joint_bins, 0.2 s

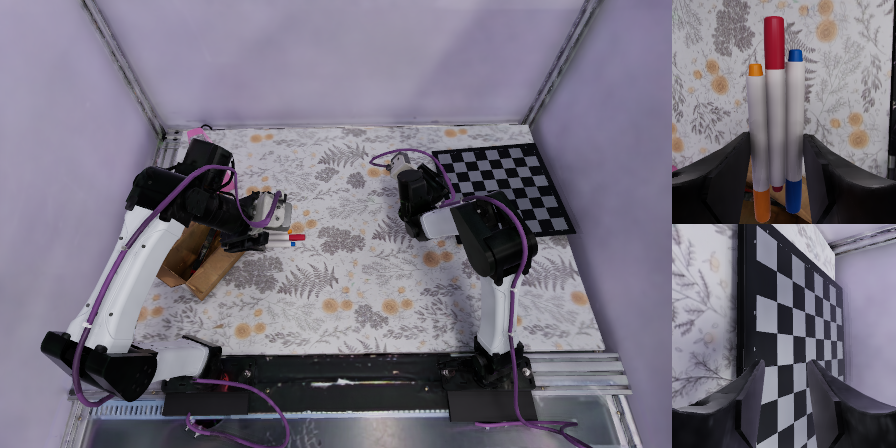R joints 22 118 57 35 45 -44, 478 -259 76, 85 -42 -31, 5 -53 85, 34. L joints -21 73 87 -82 34 69, 208 161 279, 11 -63 -77, -98 4 -17, 37. Camera -169 14 958, 51 1 -86, 0 -100 -1

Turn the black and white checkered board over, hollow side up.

127 142 126 143 125 126 104 128 128 128 128 128 128 104
